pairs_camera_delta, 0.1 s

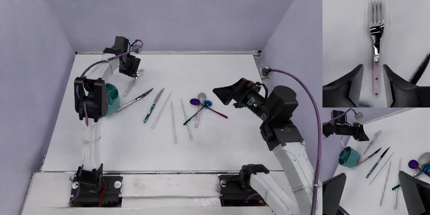R 231 -62 692, -53 -65 55, 72 0 69, 90. L -158 -178 1017, 24 2 97, 91 35 -24, 36. Camera 857, 0 -50 -87

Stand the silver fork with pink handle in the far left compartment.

R: position x=+0 y=+0 z=+0 rotation rx=+0.1 ry=+0.0 rz=+0.0 | L: position x=+7 y=-4 z=+3 rotation rx=-1.4 ry=-2.4 rz=+0.7 grip=-1
